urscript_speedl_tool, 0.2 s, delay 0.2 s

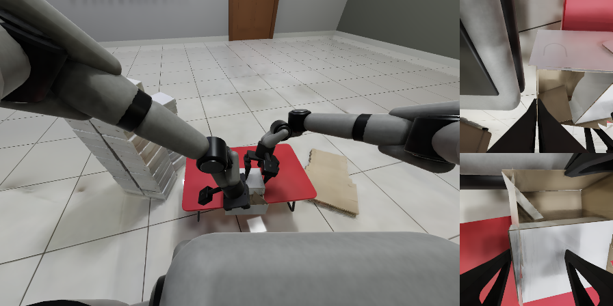R 94 472 338, -21 90 -38, -98 -20 7, 66. L 45 469 238, 34 94 -1, -1 2 100, 1. Base. Camera 542, 0 71 70, 100 0 0

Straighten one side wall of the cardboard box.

speedl(in_tool([-0.007, 0.016, -0.056, 0.00, 0.18, 0.04]), a=5) # right
rq_move(67) # right
speedl(in_tool([0.000, 0.000, 0.000, 0.00, 0.00, 0.00]), a=5) # left
rq_move(255) # left
set_base([0.000, 0.000, 0.00])
